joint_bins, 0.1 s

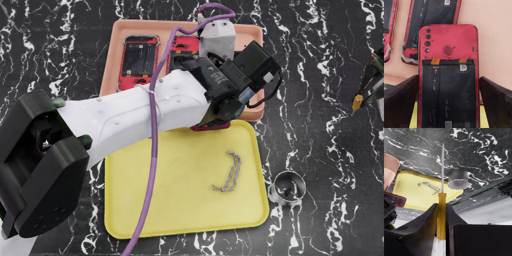R joints -9 115 108 -93 -10 46, 322 -301 157, -14 19 -97, -82 -57 1, 10. L joints -52 127 101 -37 -43 -47, 392 -31 73, 75 15 -65, 14 -99 -7, 81. Camera -6 -7 710, 44 0 -90, 1 -100 0

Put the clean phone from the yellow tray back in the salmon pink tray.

128 128 128 128 128 128 0 130 135 138 132 134 137 175
